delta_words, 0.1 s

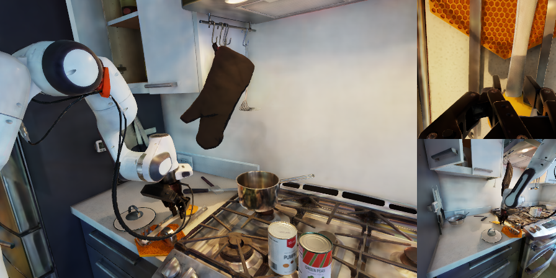R -164 529 860, 7 99 13, -87 0 49, 34. Camera 564, -2 26 97, 100 8 0

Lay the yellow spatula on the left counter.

R right 1 down 6 away 4 tipaway 1
